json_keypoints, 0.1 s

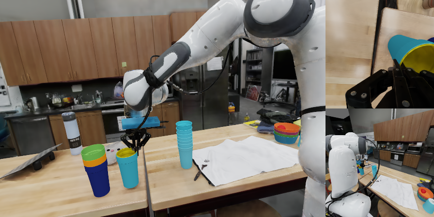R 443 418 147, -1 10 -100, -1 100 10, 4. Camera -215 454 491, 94 -24 -24, -27 -96 -9
{"arm": {"points": [444.8, 406.2, 266.3, 443.6, 405.9, 145.8, 443.4, 429.7, 148.1]}}

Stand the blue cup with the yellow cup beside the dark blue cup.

{"arm": {"points": [448.9, 410.9, 264.8, 447.3, 411.7, 144.4, 447.3, 431.6, 146.1]}}
